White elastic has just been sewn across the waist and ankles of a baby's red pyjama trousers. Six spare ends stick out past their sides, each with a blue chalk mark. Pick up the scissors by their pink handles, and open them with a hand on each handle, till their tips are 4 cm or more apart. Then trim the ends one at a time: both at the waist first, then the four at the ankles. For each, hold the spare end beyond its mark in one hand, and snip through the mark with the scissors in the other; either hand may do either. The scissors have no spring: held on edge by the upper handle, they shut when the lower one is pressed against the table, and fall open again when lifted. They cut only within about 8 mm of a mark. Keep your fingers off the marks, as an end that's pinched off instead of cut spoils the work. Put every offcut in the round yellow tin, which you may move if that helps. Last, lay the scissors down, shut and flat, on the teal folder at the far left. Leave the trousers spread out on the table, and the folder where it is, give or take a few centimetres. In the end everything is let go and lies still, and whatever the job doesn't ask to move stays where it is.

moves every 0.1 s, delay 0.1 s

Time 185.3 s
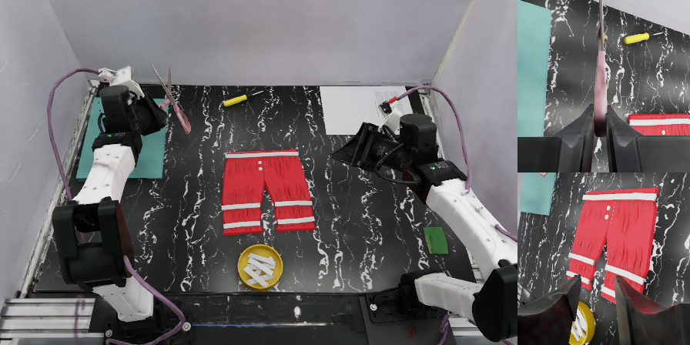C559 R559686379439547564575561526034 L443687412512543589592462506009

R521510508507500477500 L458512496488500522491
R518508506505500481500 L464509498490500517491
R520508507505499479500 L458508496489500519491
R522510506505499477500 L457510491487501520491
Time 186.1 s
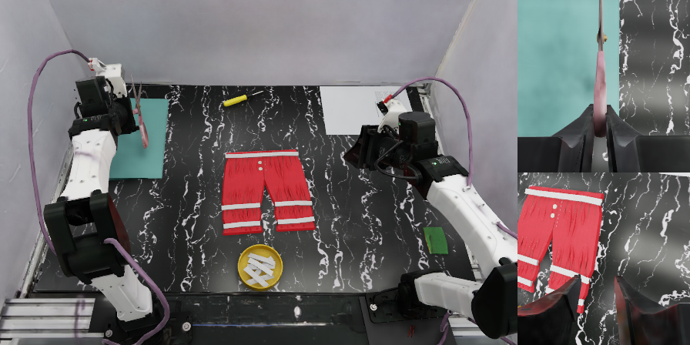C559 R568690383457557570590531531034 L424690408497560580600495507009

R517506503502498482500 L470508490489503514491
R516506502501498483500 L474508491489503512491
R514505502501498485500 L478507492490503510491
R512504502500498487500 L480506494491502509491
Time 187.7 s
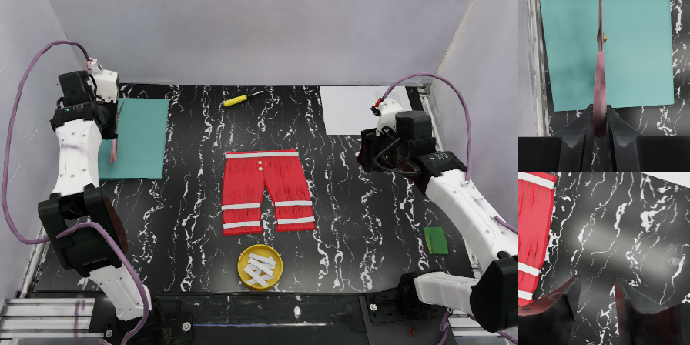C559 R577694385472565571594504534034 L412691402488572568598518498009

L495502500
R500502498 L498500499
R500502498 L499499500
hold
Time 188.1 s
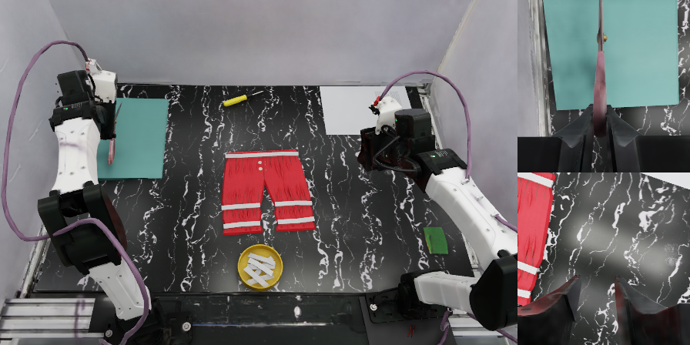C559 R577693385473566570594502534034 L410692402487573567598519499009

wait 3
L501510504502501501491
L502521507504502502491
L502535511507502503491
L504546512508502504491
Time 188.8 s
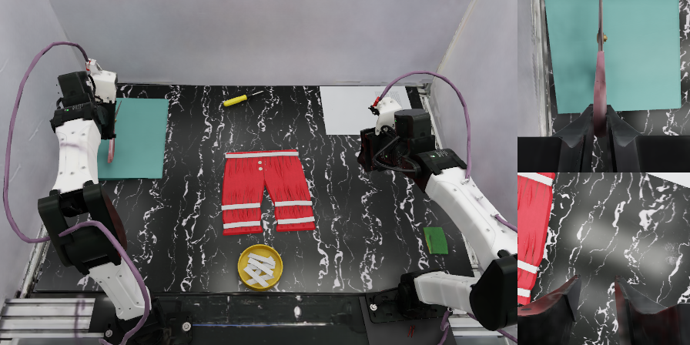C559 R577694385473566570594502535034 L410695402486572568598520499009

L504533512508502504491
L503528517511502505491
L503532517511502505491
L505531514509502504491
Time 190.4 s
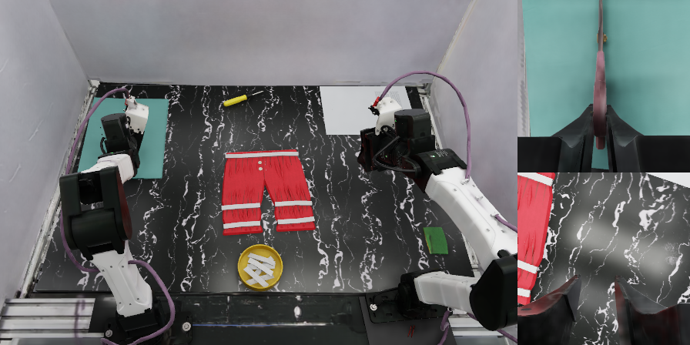C559 R577694385473566570594502535034 L413721410474557578589545498009

L502507496501498521491
L501506496501498520491
L502505496501498521491
L503506495501498519491
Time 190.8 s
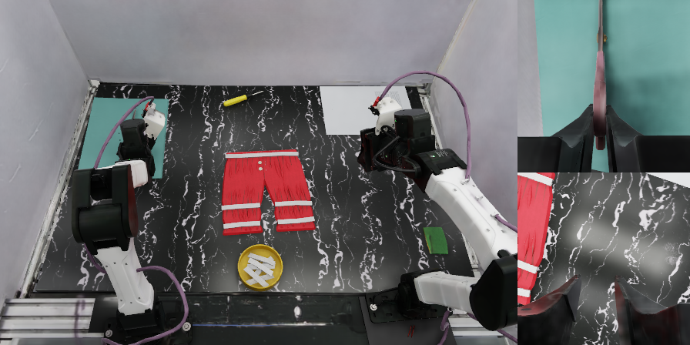C559 R577694385473566570594502535034 L415722411463550578578563497009

L504506495500498517491
L502504495501498511491
L500503494501498507491
L499503493501499504491
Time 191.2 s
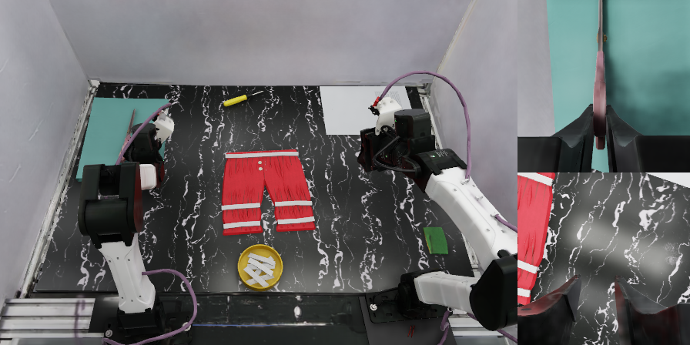C559 R577694385473566570594502535034 L416723411456544578568573496009

L500504493
L501505493
L502506493
L502505494
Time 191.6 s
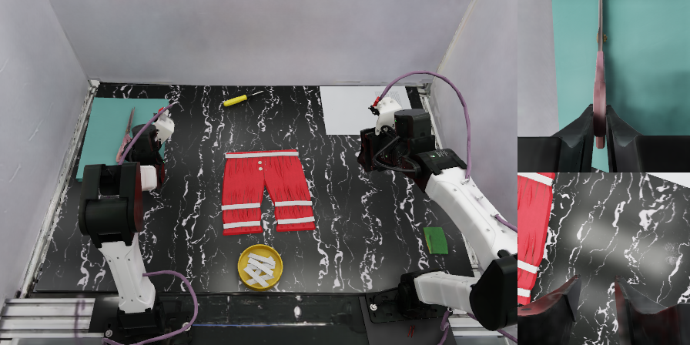C559 R577694385473566570594502535034 L415723411455543578566575497009

L502503496
L502502499
L502501500
hold
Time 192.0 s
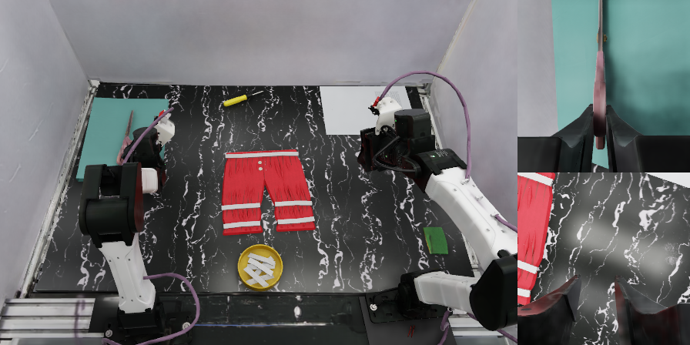C559 R577693385473566570594502535034 L416723409454542578565576498009

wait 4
L501501500500500499514
hold
L501501499500500499517
L500500499500500499506
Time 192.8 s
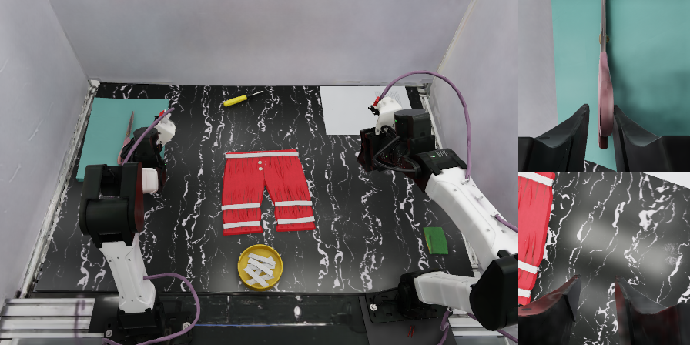C559 R577693385473566570594502535034 L416723409454542578565576498022

L500500496500500499515
L501500493500500499513
L502500483500500499512
L503496476
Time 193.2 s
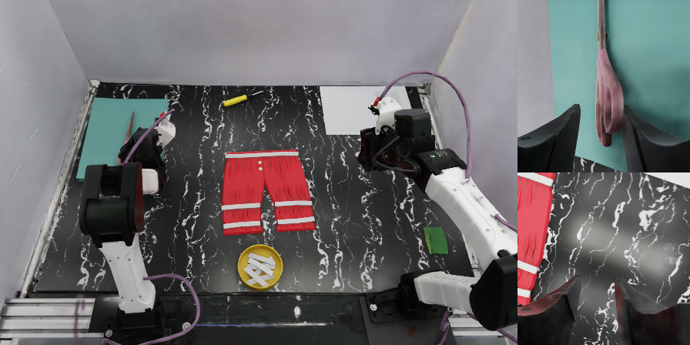C559 R577693385473566570594502535034 L416725408454544578566575496038

L504491470
L504485469504500499500
L502479475504499495500
L500474483504499491500
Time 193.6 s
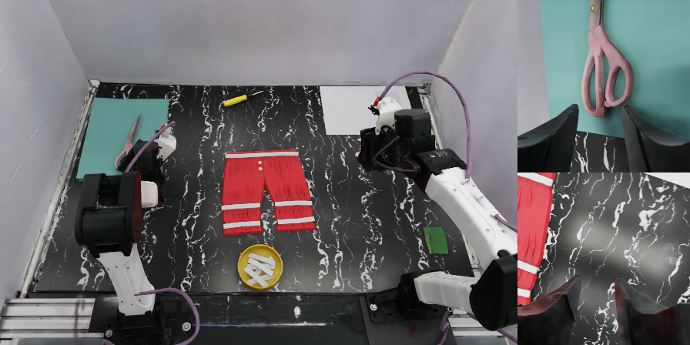C559 R577693385473566570594502535034 L418726398455545577566575495041

L497465495503499484500
L496464500501501478500
L492464505498500474500
L493462508498501472500
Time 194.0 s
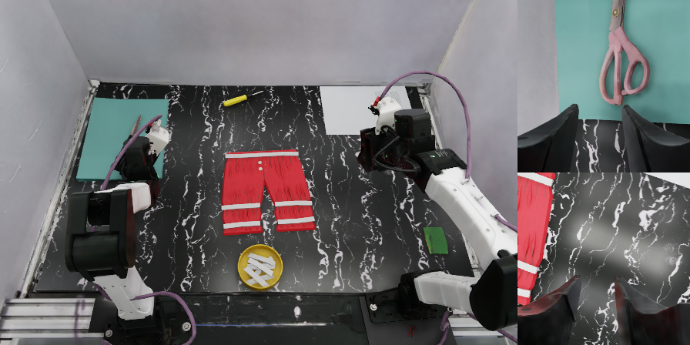C559 R577693385473566570594502535034 L417715397460546579575566500041

L498466507496502471500
L501472503495503471500
L503480499494503475500
L505486496495503479500
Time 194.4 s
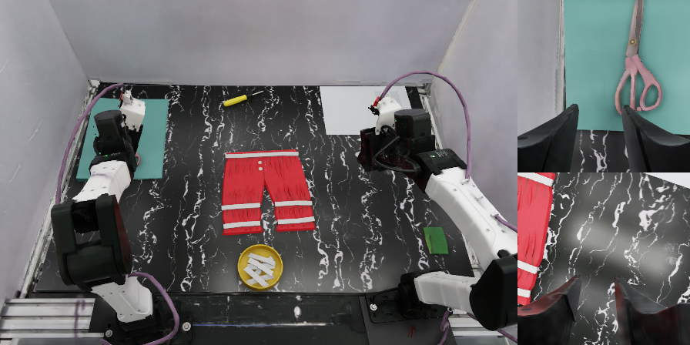C559 R577693385473566570594502535034 L413703402471552580588547502041

L506494494495503485500
L506498494496502490500
L504498495497502494500
L501495497499501496500
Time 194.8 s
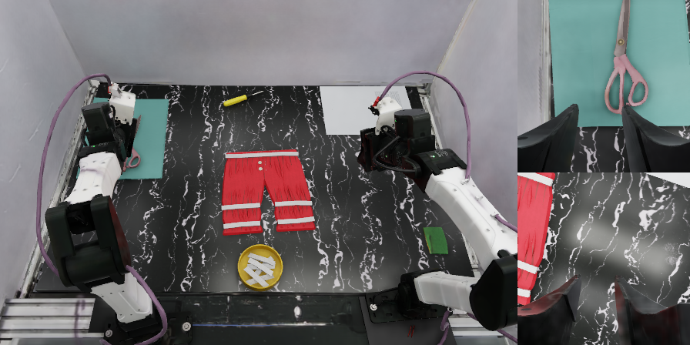C559 R577694385473566570594502535034 L414702401479558578594535499041

L500493499
L499492500
L498492500
L498493500
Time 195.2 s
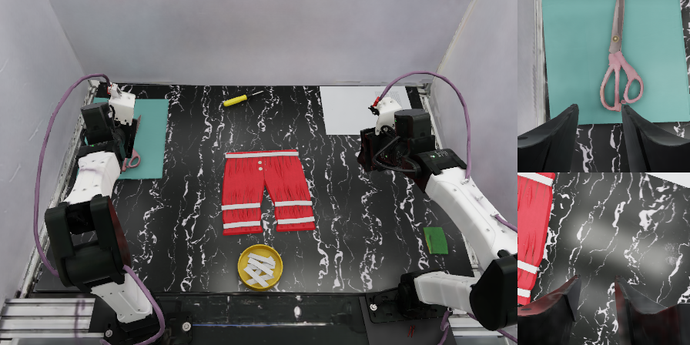C559 R577694385473566570594502535034 L414702400481560578595532498041

L499496500
L500497499
L500497500
L500496500
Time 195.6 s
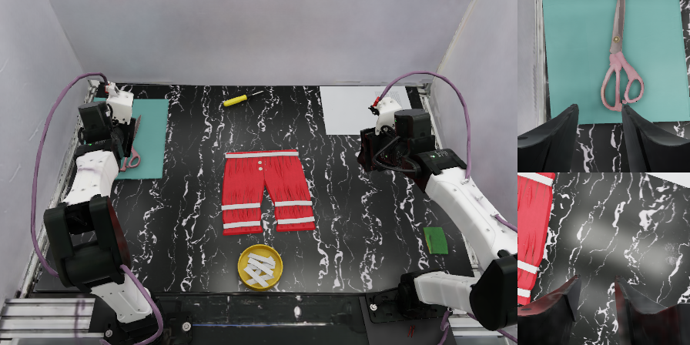C559 R577694385473566570594502535034 L414701400482560578595531498041

L500496501
L500497501
hold
hold
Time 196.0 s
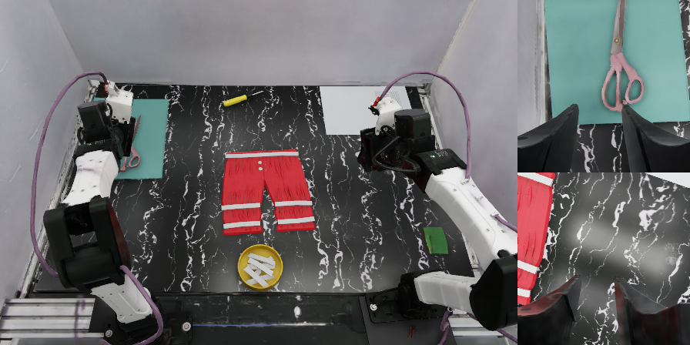C559 R577694385473566570594502535034 L414700400482560578595531498041

hold
hold
hold
hold
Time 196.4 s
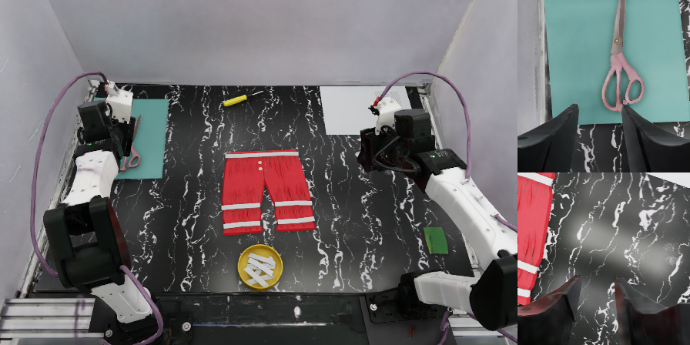C559 R577694385473566570594502535034 L414700400482560578595531498041

hold
hold
hold
hold
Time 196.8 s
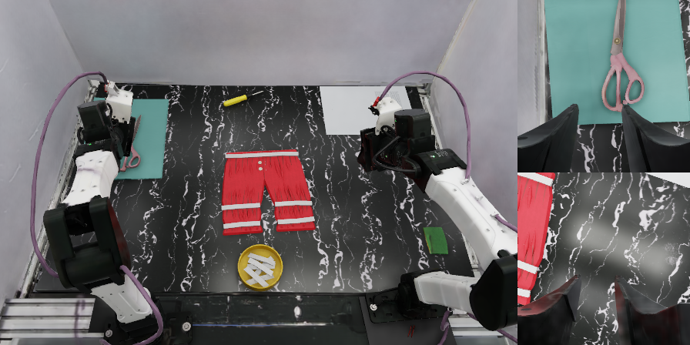C559 R577694385473566570594502535034 L414700400482560578595531498041

hold
hold
hold
hold
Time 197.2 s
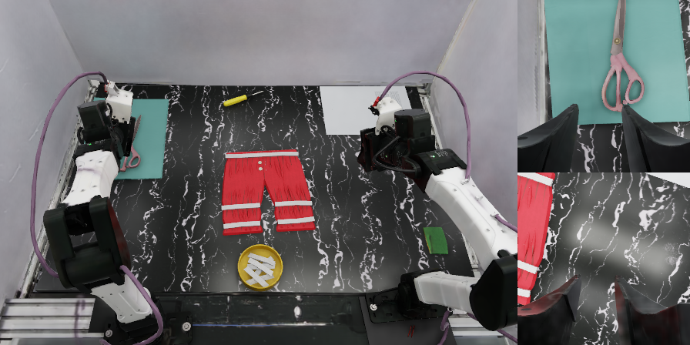C559 R577694385473566570594502535034 L414700400482560578595531498041

done
